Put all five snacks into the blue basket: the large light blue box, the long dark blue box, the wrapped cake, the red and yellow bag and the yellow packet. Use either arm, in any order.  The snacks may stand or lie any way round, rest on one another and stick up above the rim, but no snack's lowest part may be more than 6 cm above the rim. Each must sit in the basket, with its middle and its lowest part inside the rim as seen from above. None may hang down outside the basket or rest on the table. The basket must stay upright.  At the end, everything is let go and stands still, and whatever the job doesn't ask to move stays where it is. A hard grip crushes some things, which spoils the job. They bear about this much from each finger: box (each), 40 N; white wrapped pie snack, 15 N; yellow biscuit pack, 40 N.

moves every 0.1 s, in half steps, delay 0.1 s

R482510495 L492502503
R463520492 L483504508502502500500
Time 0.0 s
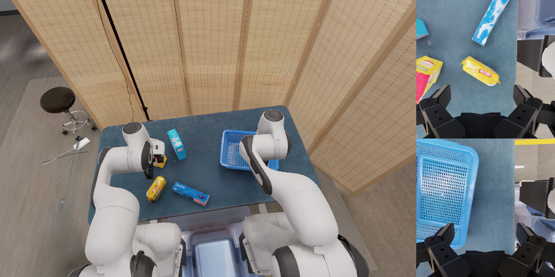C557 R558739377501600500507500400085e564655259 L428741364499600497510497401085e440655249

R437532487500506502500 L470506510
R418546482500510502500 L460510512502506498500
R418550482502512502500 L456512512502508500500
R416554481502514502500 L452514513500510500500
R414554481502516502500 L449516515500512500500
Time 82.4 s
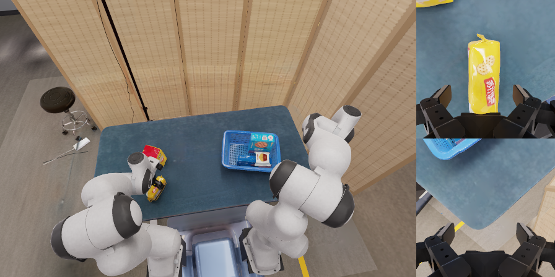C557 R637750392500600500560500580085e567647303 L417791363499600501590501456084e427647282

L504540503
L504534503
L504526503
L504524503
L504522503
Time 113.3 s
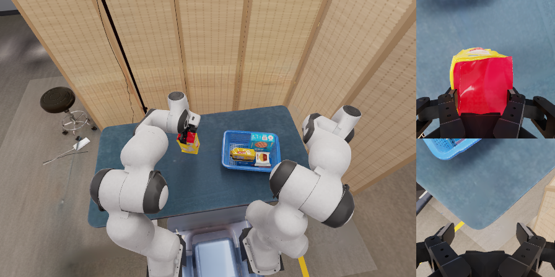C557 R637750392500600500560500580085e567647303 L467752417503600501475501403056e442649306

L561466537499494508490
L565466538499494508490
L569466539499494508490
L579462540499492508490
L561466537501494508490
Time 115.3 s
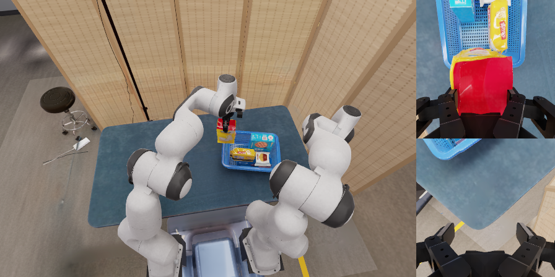C557 R637750392500600500560500580085e567647303 L521739426503600499486500401055e459659324

L565468540503494508490
L563474540503494508490
L555478538503494508490
L551480538503494507490
L545480537503496507490
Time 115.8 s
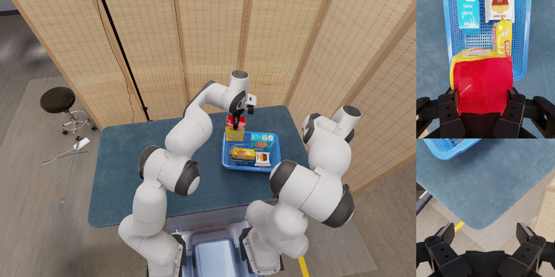C557 R637750392500600500560500580085e567647303 L533736429503600499488499401055e465665329

L539480534503496507490
L526482530503496507490
L518488527505496507490
L512494526505496507490
L511496524503496507490
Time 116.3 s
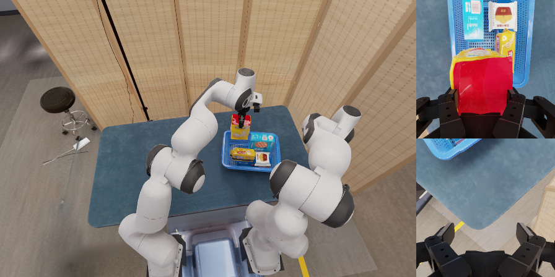C557 R637750392500600500560500580085e567647303 L539736431503600499489499401055e469670333

L513498522503496507490
L513500522503496507490
L511498520505496507490
L507492519505496507490
L505488519505496507490
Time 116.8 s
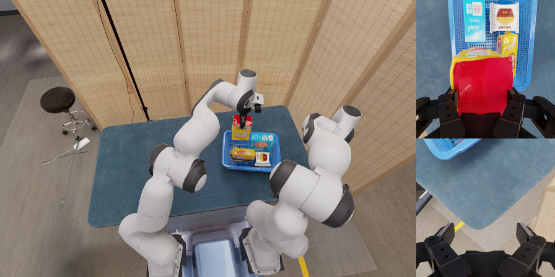C557 R637750392500600500560500580085e567647303 L541738431503600498489498401055e470672335

L503484519505498507490
L501484518505498507490
L499484518505498507490
L499484518505496507490
L502484516503496505490
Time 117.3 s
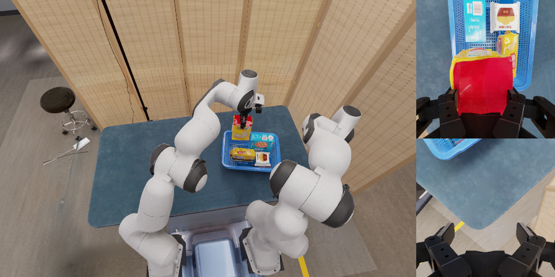C557 R637750392500600500560500580085e567647303 L541738432501600498489499401055e471673335

L504482515
L506482513
L505486509
L503490505
hold
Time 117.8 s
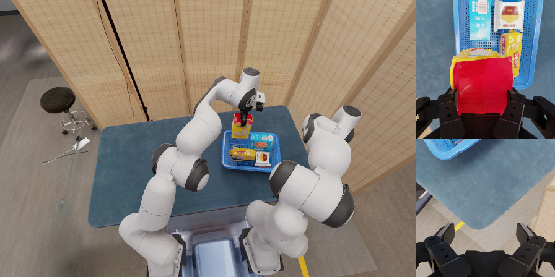C557 R637750392500600500560500580085e567647303 L542737434500600500491500400055e472675337

hold
L499502496
L499502496
L498502498
L498502498
L498502498
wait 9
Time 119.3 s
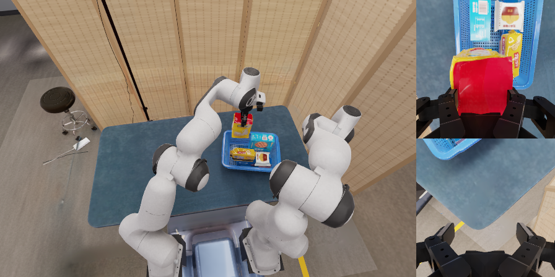C557 R637750392500600500560500580085e567647303 L542737434500600500491500400055e472675337

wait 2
L498524498
L498552498
L498578500
L498594500
L498588500
L498590502
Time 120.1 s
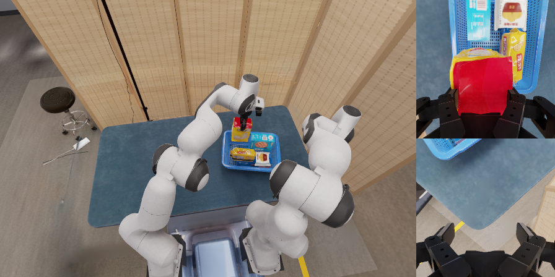C557 R637750392500600500560500580085e567647303 L542747433499600499490499400055e472675337

L499590504
L499584506
L499588508
L501586510
L501580510
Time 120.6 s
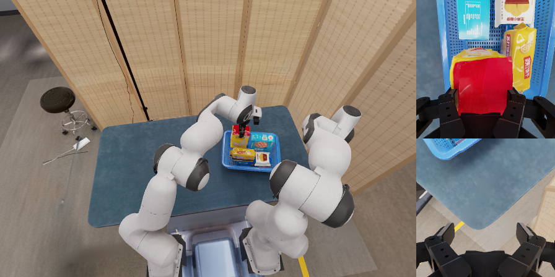C557 R637750392500600500560500580085e567647303 L542763432499600499490499400055e473676338

L500560512
L502550512
L502542512
L502538512
L500534512
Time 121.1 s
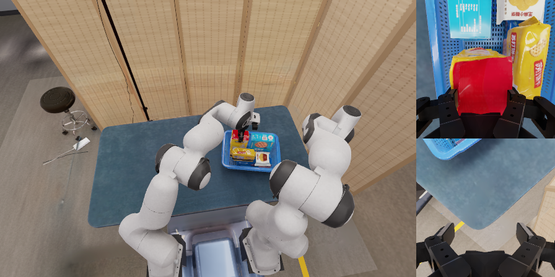C557 R637750392500600500560500580085e567647303 L542774432499600499490498400055e474679339

L500532512
L500528514
L500526514
L502526514
L502526514
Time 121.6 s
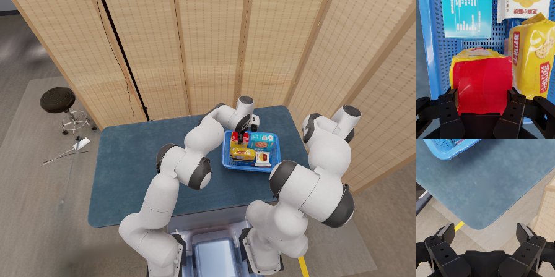C557 R637750392500600500560500580085e567647303 L542778432500600498490498400055e474680340

L502522514
L500516514
L500510514
L500508514
L500506514
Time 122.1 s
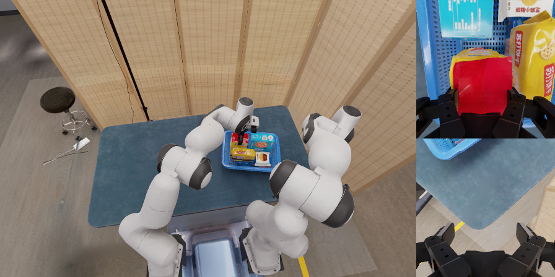C557 R637750392500600500560500580085e567647303 L542781432500600498490498400055e474681341

L500506514
L500506512
L501506508
L501504506
L503502505
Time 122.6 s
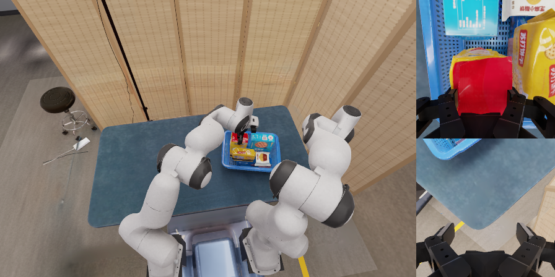C557 R637750392500600500560500580085e567647303 L541781433500600500491500400055e474681341

L503502505
L504502503
L504502503
L504502503
hold
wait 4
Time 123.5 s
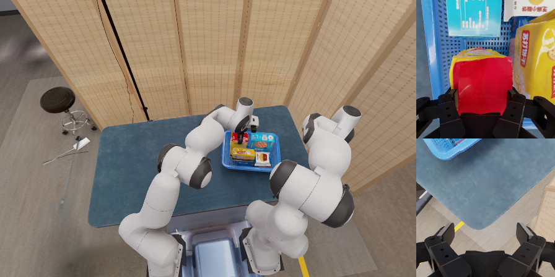C557 R637750392500600500560500580085e567647303 L542781434500600500491500400055e475682341

hold
hold
L500500498500502500525
L500500498500502500525
L500500498500502500525
L498500498500502500519
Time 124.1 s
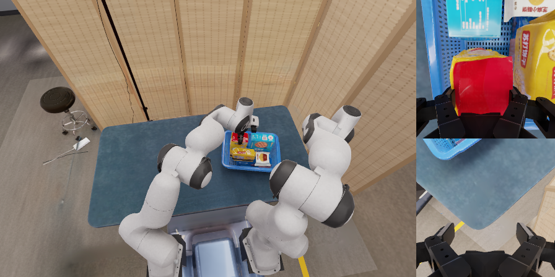C557 R637750392500600500560500580085e567647303 L542782434500600500491500400066e475682341

L498496500500502500510
L498496502
L498496500
L496498499
L496498499
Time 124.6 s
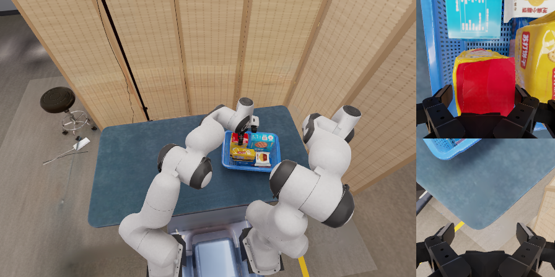C557 R637750392500600500560500580085e567647303 L542782434500600500491500400080e475682341

L496498499
L496498497
L496498497
L496498497
L496478497
L496458497
L488422496
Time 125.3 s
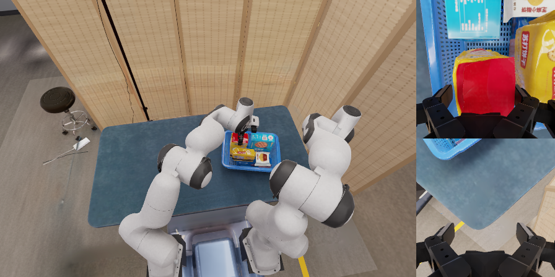C557 R637750392500600500560500580085e567647303 L542781434500600500490500401080e474681341

L481392495
L447380488
L417380484
L396410477498498502505
L387440469496498501505
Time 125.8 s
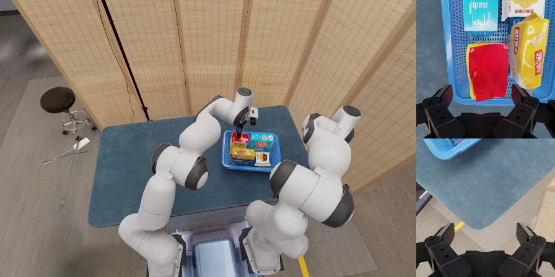C557 R637750392500600500560500580085e567647303 L537763436500600502489502401081e470675337

L386464461
L389480457
L393486456
L395486456
L397488458
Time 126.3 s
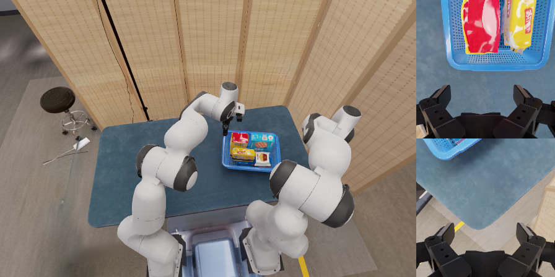C557 R637750392500600500560500580085e567647303 L515755434498600500490500401085e461665331

L399490461
L401492461
L400494463501498494500
L402494463501498492500
L405494462499498492500
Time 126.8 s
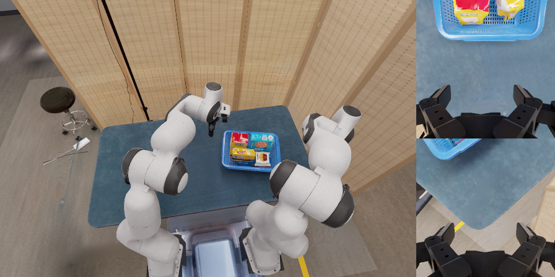C557 R637750392500600500560500580085e567647303 L498754432496600501489500401085e454659325

L405494462499498492500
L404494464499498492500
L406496464501498492500
L408496464501498492500
L408496464501498492500
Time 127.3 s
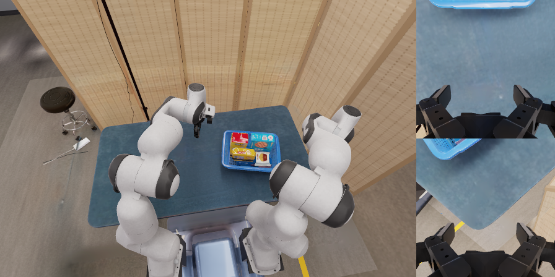C557 R637750392500600500560500580085e567647303 L479752429496600500489500401085e448654319

L412496465501498492500
L440498471501498492500
L448498472501498492500
L457498475501498492500
L459500476501498492500
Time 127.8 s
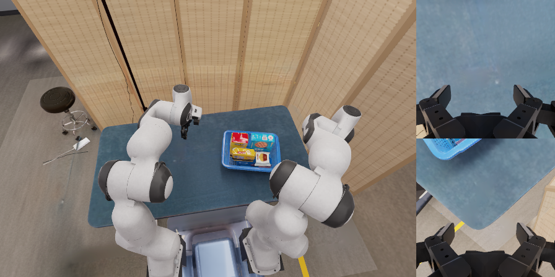C557 R637750392500600500560500580085e567647303 L463751426496600500489500401085e444652314

L461500478501496492500
L467500479501496490500
L475500480501498490500
L483500481501498492500
L487500482501498492500
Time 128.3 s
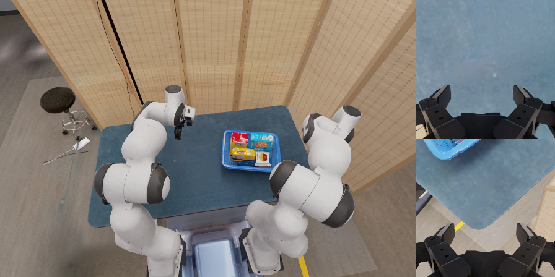C557 R637750392500600500560500580085e567647303 L455751425496600500489499401085e442651312

L488500484501498492500
L486502484501498492500
L486502484501496492500
L490502484501496492500
L496502485501496492500
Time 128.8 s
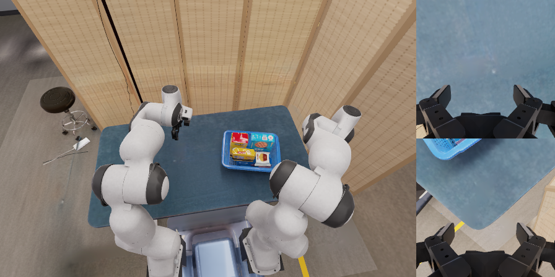C557 R637750392500600500560500580085e567647303 L452751425496600500489499401085e441651312

L502502484501498492500
L504502484501498492500
L506502485501498492500
L504500488503498494500
L501500492
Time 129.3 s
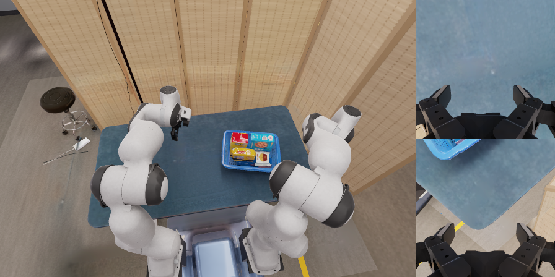C557 R637750392500600500560500580085e567647303 L452751424498600500489499401085e441650311

L501500494
hold
hold
hold
L501500504
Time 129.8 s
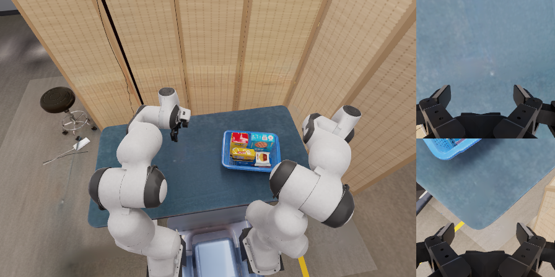C557 R637750392500600500560500580085e567647303 L452751422500600501490501401085e440650309

L501500504
L501500504
L501500504
L501500504
L501500504
L501500504
L501500504
L501500504
L501500504
L499500504
L499500504
L499500504
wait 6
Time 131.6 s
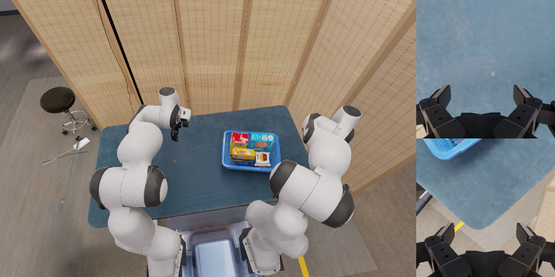C557 R637750392500600500560500580085e567647303 L452751423500600501490501401085e440650309

hold
hold
hold
hold
hold
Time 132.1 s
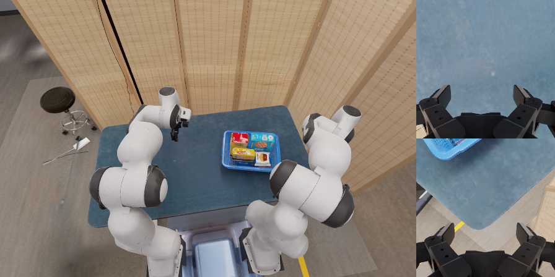C557 R637750392500600500560500580085e567647303 L452751423500600501490501401085e440650309

hold
hold
hold
hold
hold
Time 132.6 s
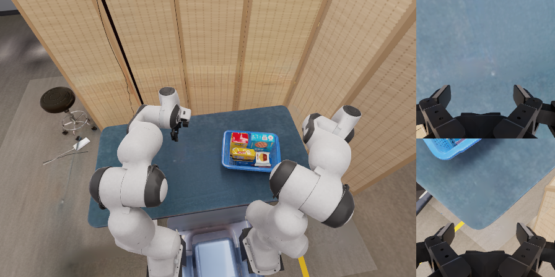C557 R637750392500600500560500580085e567647303 L452751423500600501490501401085e440650309

done
